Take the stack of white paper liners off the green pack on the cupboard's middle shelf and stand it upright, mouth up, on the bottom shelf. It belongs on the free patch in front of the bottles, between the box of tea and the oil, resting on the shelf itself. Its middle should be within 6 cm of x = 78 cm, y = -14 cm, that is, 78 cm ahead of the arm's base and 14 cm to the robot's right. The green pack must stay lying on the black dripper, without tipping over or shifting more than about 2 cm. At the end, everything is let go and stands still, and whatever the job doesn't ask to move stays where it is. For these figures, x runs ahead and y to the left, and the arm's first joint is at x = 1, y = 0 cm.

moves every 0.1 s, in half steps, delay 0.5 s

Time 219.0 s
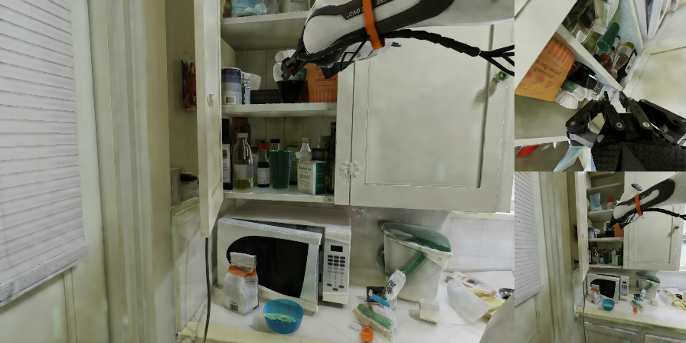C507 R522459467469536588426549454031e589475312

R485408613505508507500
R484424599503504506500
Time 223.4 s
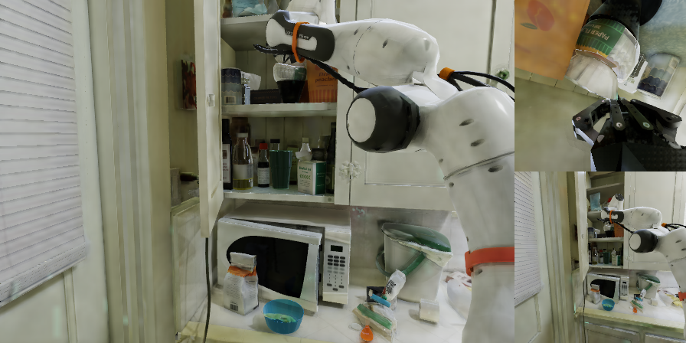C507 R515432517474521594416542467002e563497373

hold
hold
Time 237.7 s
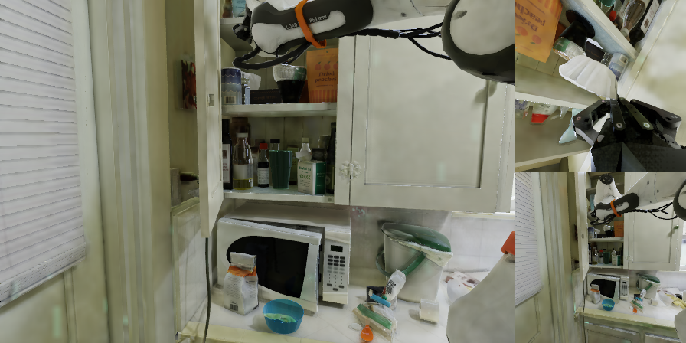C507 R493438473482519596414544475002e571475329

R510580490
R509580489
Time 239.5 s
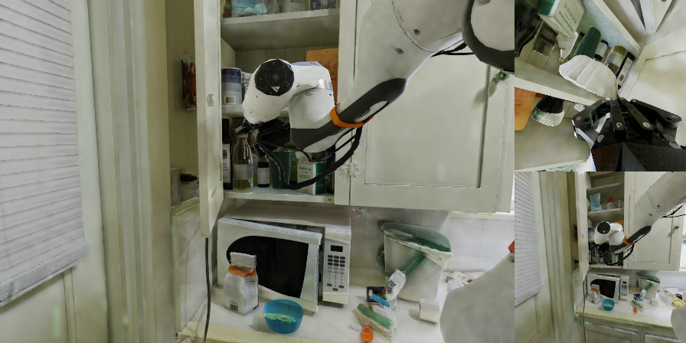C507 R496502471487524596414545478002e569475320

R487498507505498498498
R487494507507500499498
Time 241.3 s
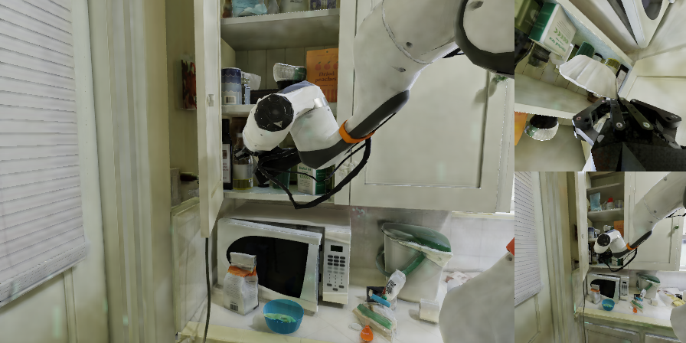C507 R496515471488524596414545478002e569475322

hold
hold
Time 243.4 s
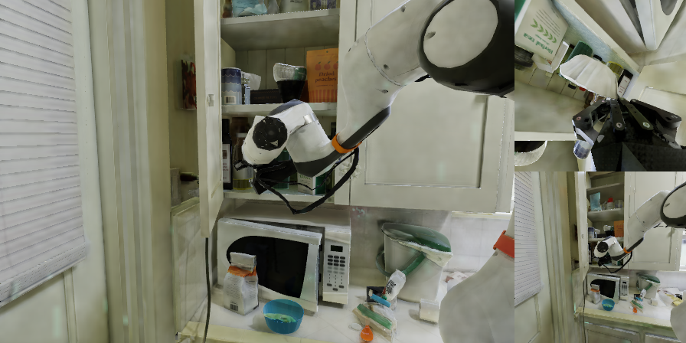C507 R494525487487524596415546477002e571478342

R478536531
R478532522
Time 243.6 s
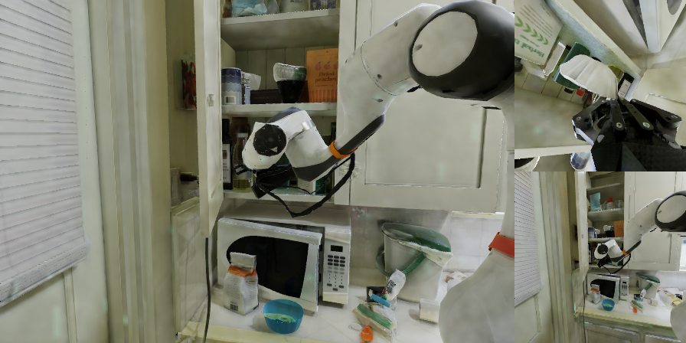C507 R494529493486525596415546476002e571480349

R480528516
R482528511
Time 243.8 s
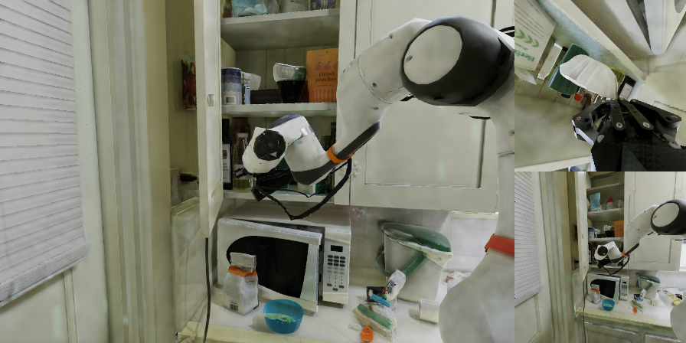C507 R494533498486526596414545475002e572483355

R483528509
R484530507
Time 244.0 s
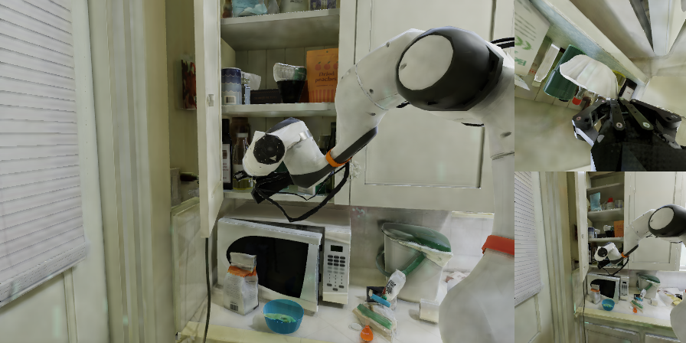C507 R493536502485526596414545475002e573485359

R485530506
R486528504
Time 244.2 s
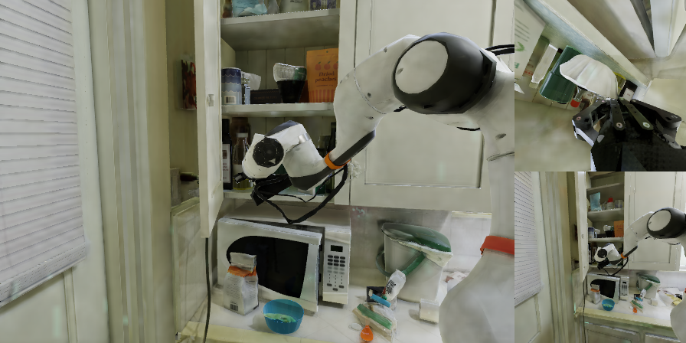C507 R493537503485526595414545475002e573486361

R486522501
R486516501
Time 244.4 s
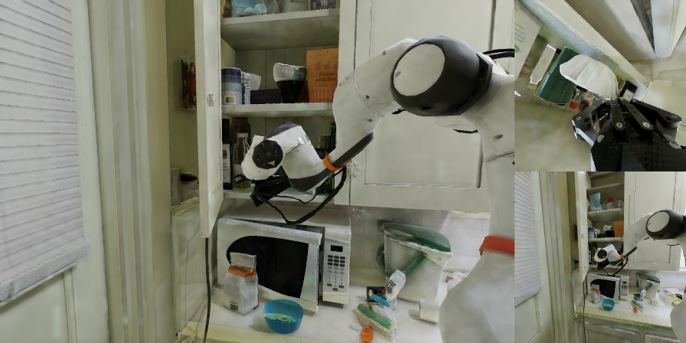C507 R493538504485526595414545475002e573487362

R487514499
R487512499
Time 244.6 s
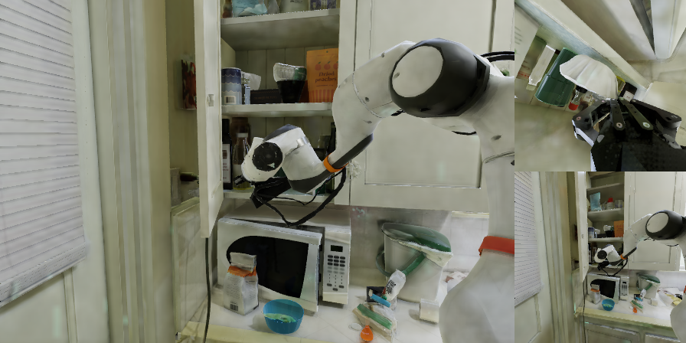C507 R493539505485526595414545475002e573487363

R488512498
R489512499
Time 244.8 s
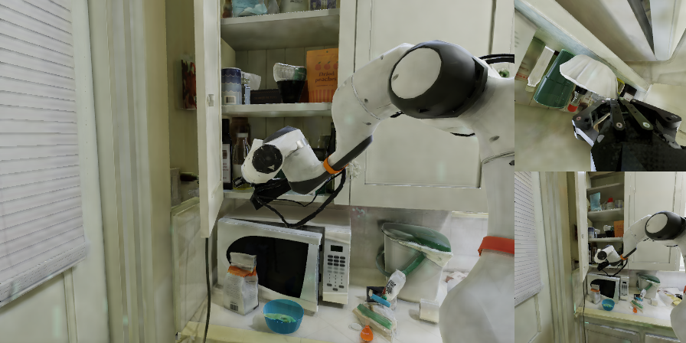C507 R492541505485526595414545474002e573487364

R494508499
R499504502
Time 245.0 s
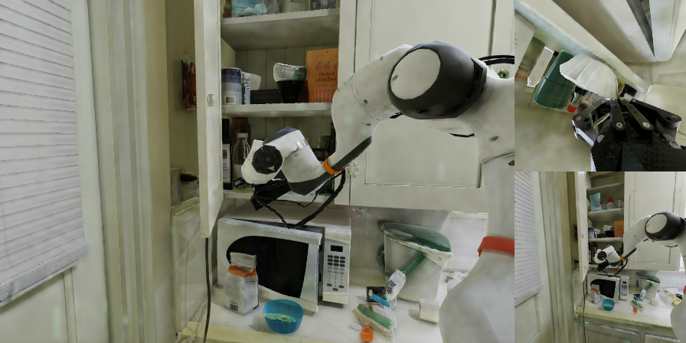C507 R492541505485526595414545474002e573488364

hold
R503500502
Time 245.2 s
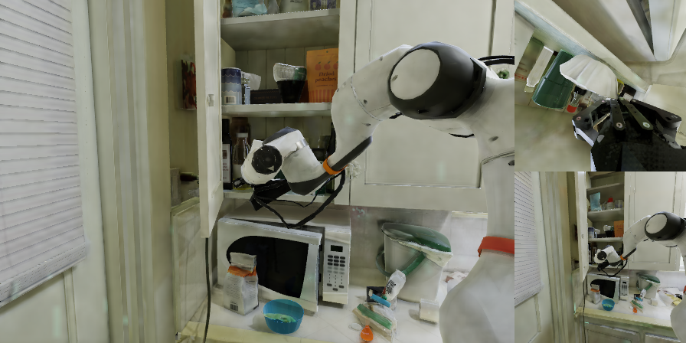C507 R492541505485526595414545474002e572488364

hold
hold
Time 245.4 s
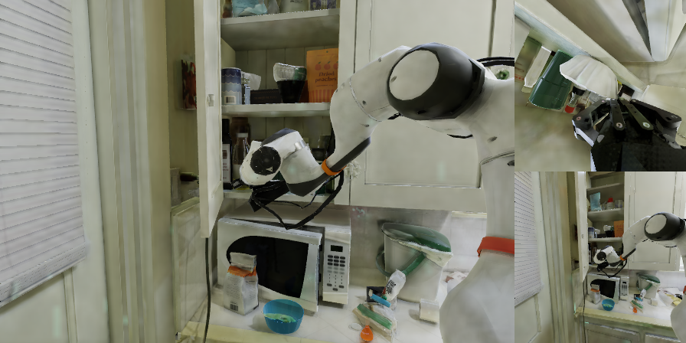C507 R491542505484526595415545474002e572488365

hold
hold
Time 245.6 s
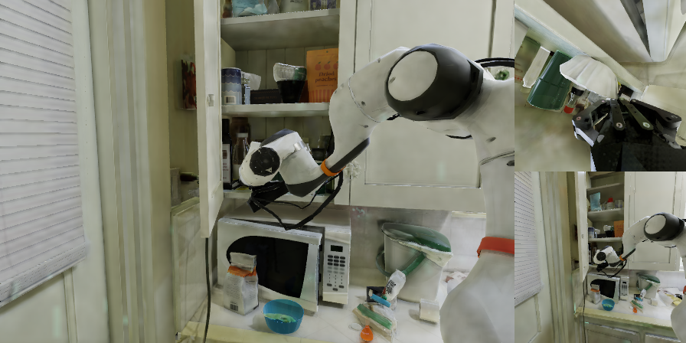C507 R490542505484526595415545474002e572488365

R499500497498498499528
R501500498498498499528
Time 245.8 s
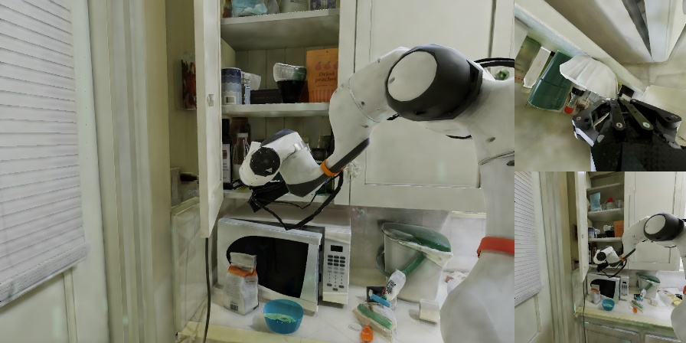C507 R491542505485526595415545474002e572488365

R501500498498498499526
R499500497498498499517
R499502497498498499508
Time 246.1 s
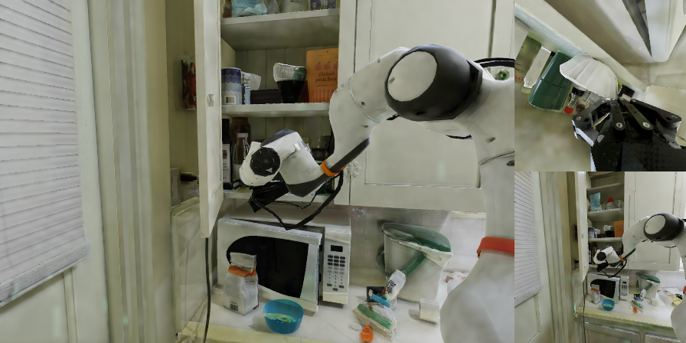C507 R491542505485526595415545474002e572488365

hold
hold
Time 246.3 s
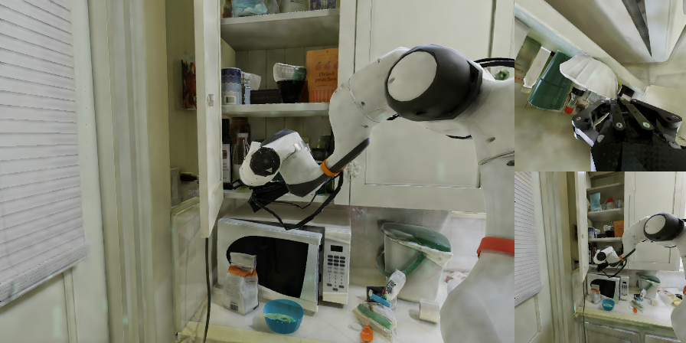C507 R491542505485526595415545474012e572488365

hold
hold
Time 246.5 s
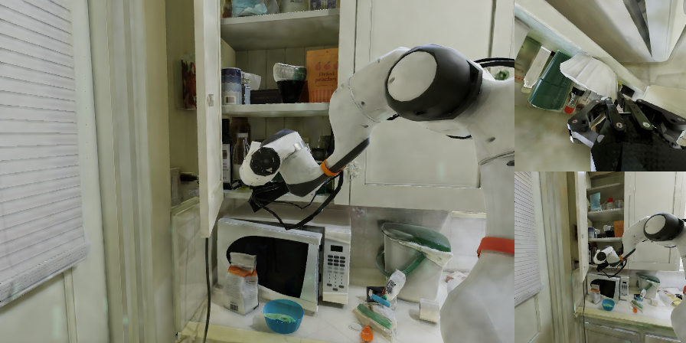C507 R491542505484526595415545474029e572488365

hold
hold
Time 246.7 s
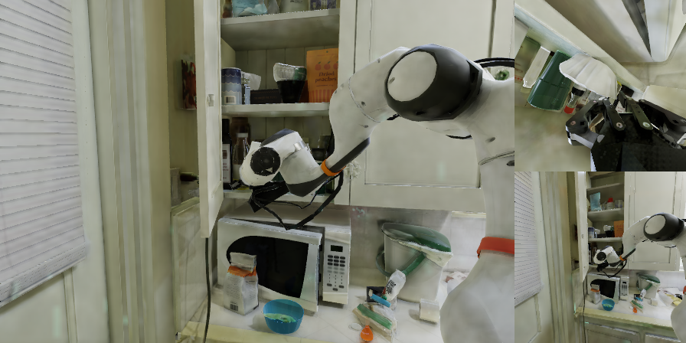C507 R491542505484526595415545473030e572488365

hold
R506488481
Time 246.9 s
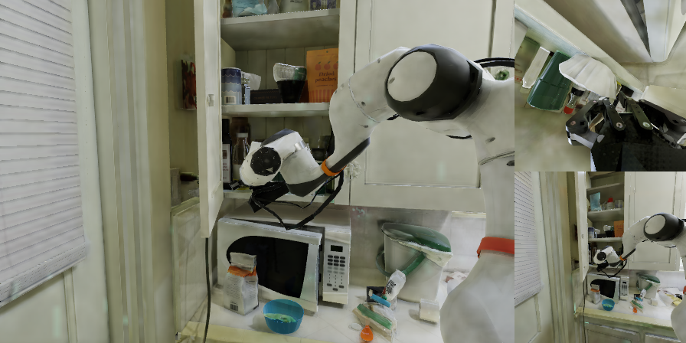C507 R490543505484527595415545473030e572488365

R508478461
R514462439
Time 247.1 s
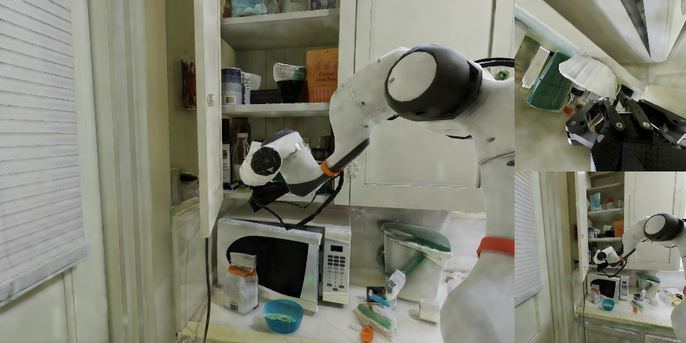C507 R490543505484527595415545473030e572488365

R521450418
R530436402
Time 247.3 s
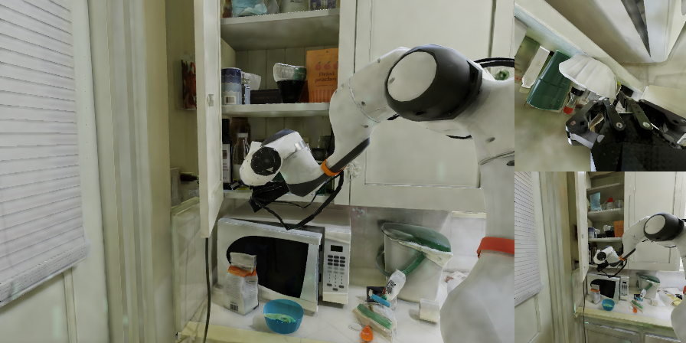C507 R490542505484527595415545473030e572488365

R535426393
R536436403
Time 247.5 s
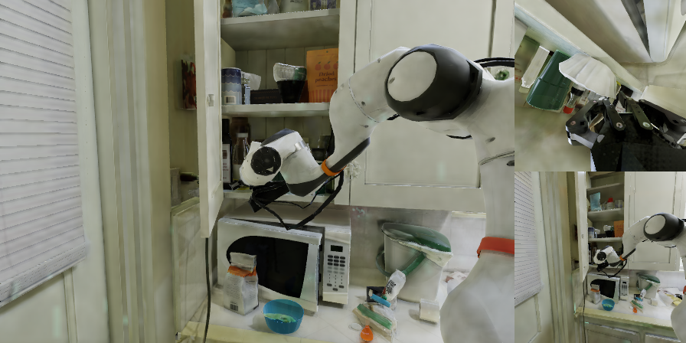C507 R490542505483527595415545472030e572488365

R537450418500506496500
R535476442500506496500
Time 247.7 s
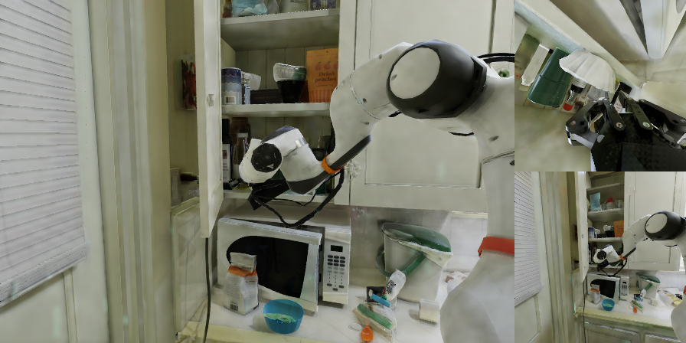C507 R489540502482527595415544471030e572486362

R530498462499506497500
R526510478
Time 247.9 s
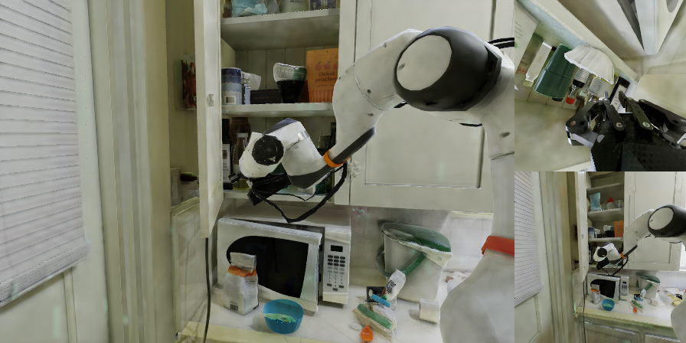C507 R489535497481527594415544471030e572483356

R523514488
R518514492
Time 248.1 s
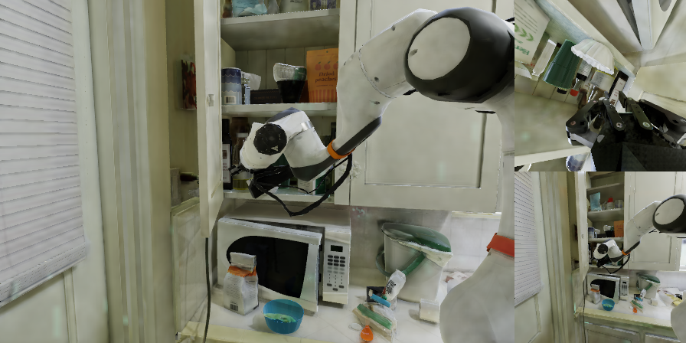C507 R490528491481526595415544471030e571480349

R517510491
R512506491
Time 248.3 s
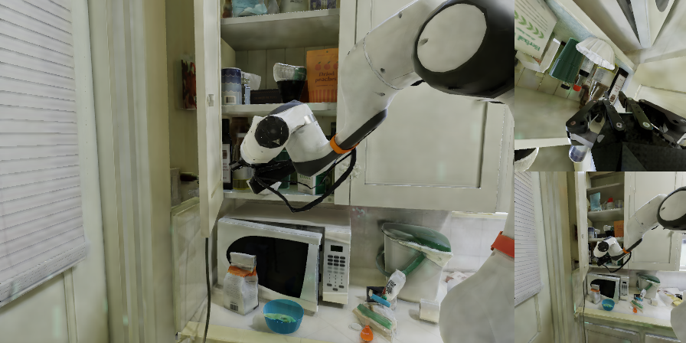C507 R491525486482526595415545472030e571478343

R508502491
R504498493
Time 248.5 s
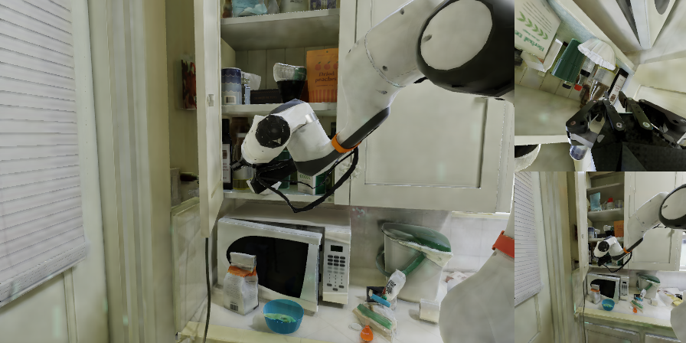C507 R492525486482526595415545472030e571478342

R500498496
hold
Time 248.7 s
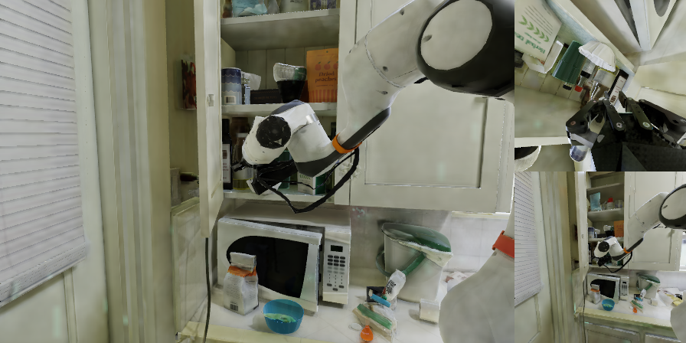C507 R493526486483527595415545472030e571478342

hold
hold
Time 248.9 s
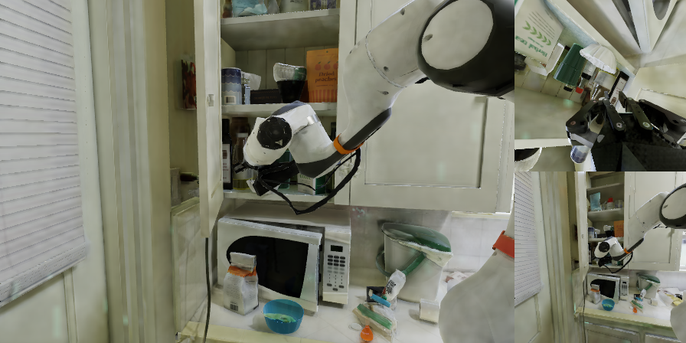C507 R494527486484527595415545472030e571478341

R498500503
R498500503
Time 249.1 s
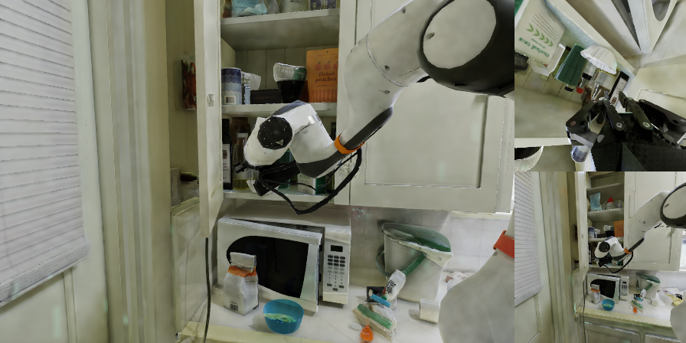C507 R494527485484527595415545473030e571478340

R498500503
R498500503
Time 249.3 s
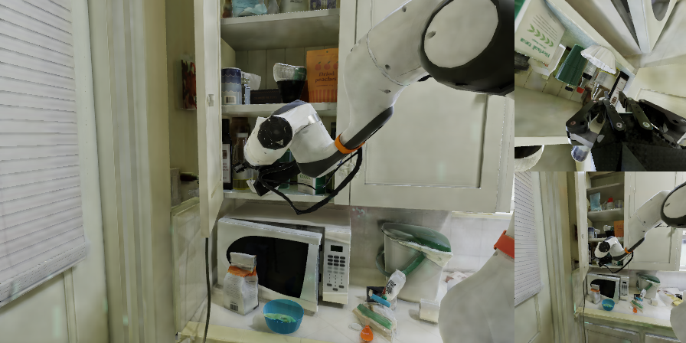C507 R494526484484527595415545473030e571477340

R498500503
R498500503
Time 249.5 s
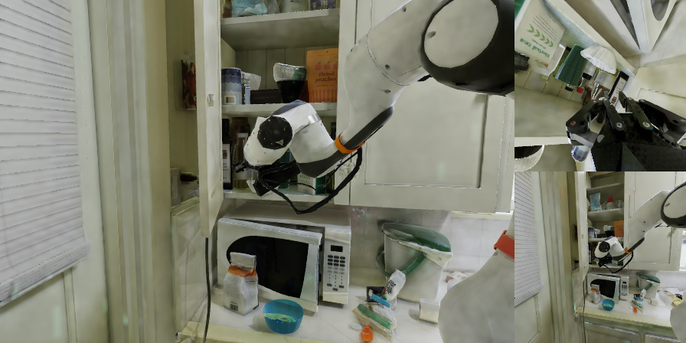C507 R494526484484527595415545473030e571477340

R498500503
R498500503
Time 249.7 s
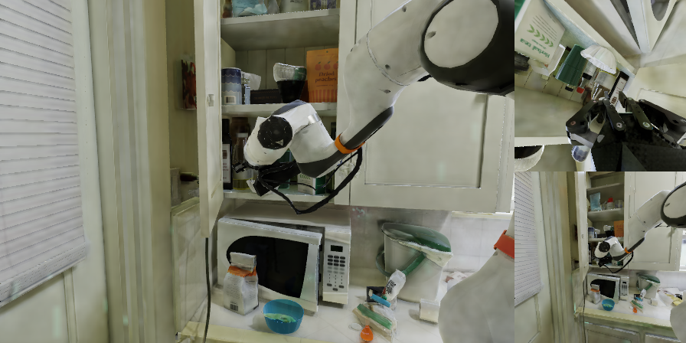C507 R494526484484527595415545473030e571477340

R498500503
R498500503
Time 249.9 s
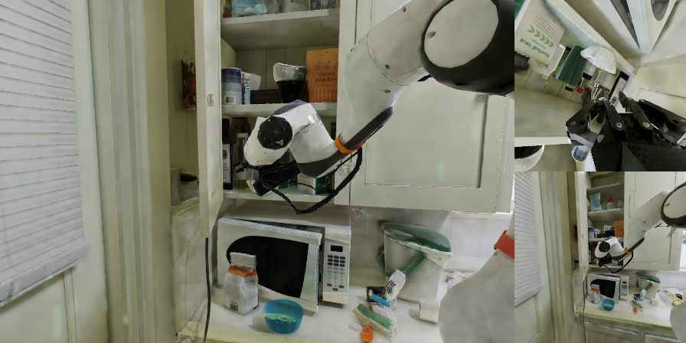C507 R494526484484527595415545473030e571477340

R498500503
R498500503
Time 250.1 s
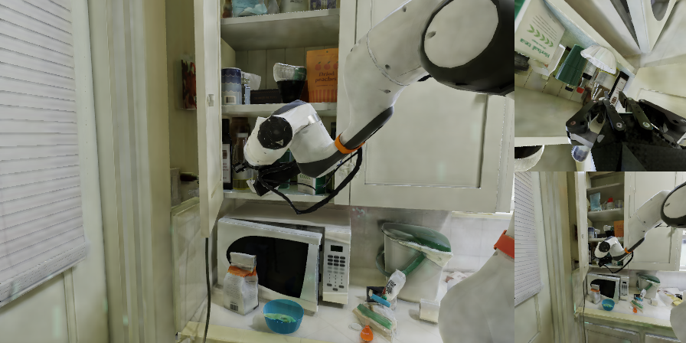C507 R494526484484527595415545473030e571477340

R498500503
R498500503
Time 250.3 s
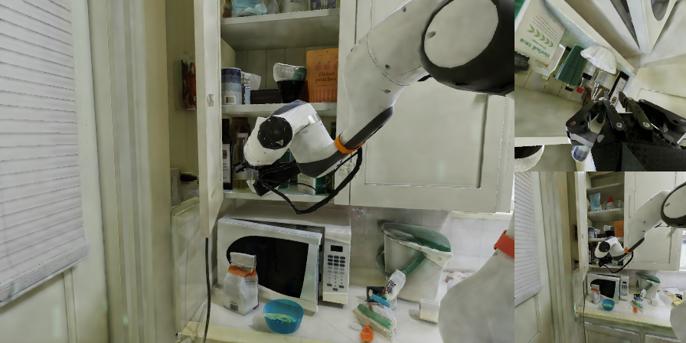C507 R494526484484527595415545473030e571477340

R498500503
hold
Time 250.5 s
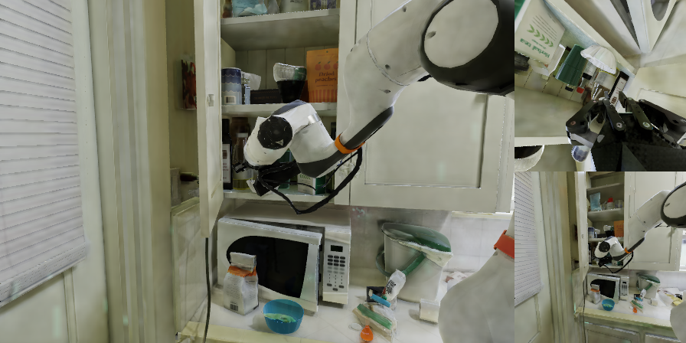C507 R494526484484527595415545473030e571477340

done
